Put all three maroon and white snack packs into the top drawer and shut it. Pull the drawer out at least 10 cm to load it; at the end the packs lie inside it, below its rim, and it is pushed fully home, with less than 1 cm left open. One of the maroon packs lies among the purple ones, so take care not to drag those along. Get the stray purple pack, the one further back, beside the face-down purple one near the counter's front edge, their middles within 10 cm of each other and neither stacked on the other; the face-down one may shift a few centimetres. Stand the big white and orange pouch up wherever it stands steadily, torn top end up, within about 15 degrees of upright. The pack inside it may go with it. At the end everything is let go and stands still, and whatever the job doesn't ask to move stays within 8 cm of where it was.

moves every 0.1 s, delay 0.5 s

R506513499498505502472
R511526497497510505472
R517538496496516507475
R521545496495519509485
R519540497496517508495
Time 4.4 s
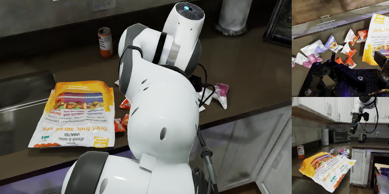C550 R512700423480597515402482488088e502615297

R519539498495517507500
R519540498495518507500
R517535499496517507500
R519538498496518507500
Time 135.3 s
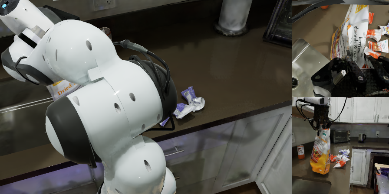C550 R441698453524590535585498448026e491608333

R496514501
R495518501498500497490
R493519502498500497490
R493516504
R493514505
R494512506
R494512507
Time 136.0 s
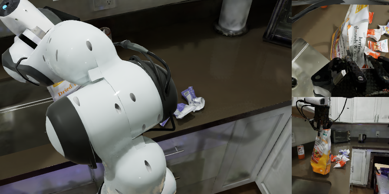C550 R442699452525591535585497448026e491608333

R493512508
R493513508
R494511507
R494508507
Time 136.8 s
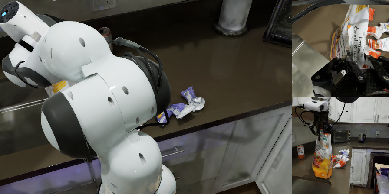C550 R441705451527591532586493449026e489609336

R496504507
R497504506
R498504504
R499503504
R500503503
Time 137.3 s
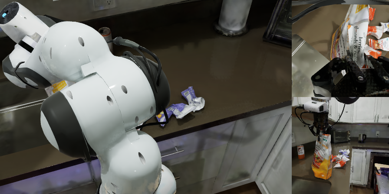C550 R440706451526591532586493449026e488609336

R500503503
R500503502
R501503501
R501503501
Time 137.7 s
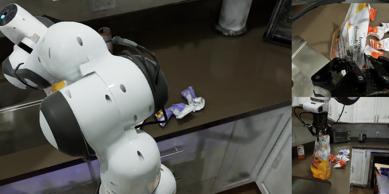C550 R439706452527590534585494448026e488609337

R501503500
R501503500
R501503500
R502503499
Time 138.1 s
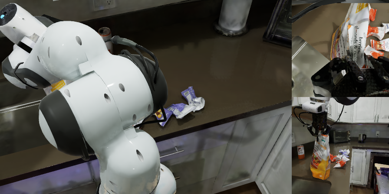C550 R439706453527590534585494448026e487609337

R502503499
R502503499
R502503499
R502503499499500499532
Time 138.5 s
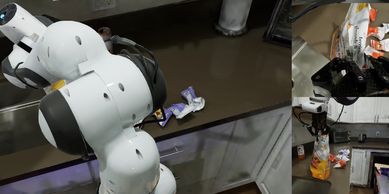C550 R439706453527590534585494448026e487609338

R502503499499500499532
R502503499499500499531
R501499499500500500523
R497481495501500500513
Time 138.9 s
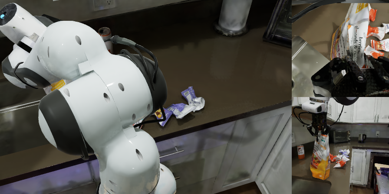C550 R439706453527590534585494448026e487609338

R493464490
R490448480
R489437470
R493437456
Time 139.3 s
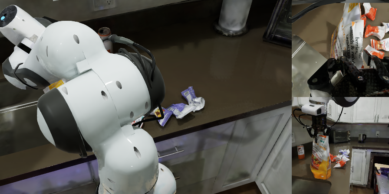C550 R439709453528590532585493448048e486609339

R498441445
R504449436
R509454432
R510470446
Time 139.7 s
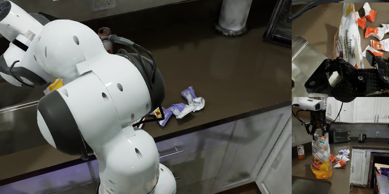C550 R437702452528590534585494448057e487609337

R509484461
R508496475
R507502483497500501500
R505503485497500501500
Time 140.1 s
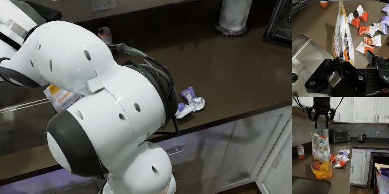C550 R434685441529589535585493447057e493608328

R504502486497500501500
R504499488
R503497491
R502497494
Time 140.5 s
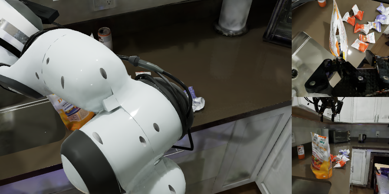C550 R435679433528589536585494448057e498609321

R502499498
hold
R500501502
R499501502
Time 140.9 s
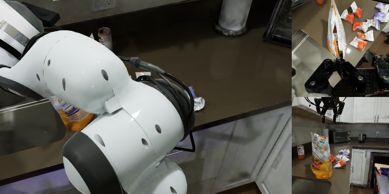C550 R436680431528590534585493447057e499609320

R498501502
R498500502
R498500502
R498500502
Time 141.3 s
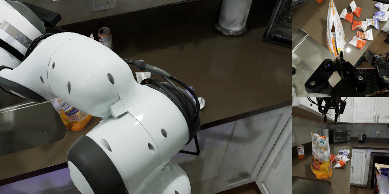C550 R437679429527590533585494447057e501609319

R498500502
R498500502
R498500502
R499500502
R499500502
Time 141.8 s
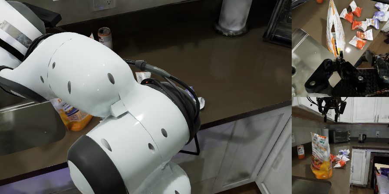C550 R437679429527590533585494448057e501609319

R499499502
R499499502
R499498502
R499499502
R499499502
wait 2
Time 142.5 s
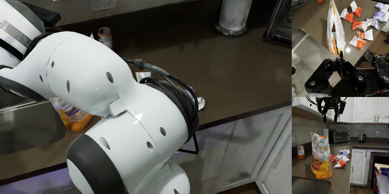C550 R436680429527590533585493448057e500609319

done
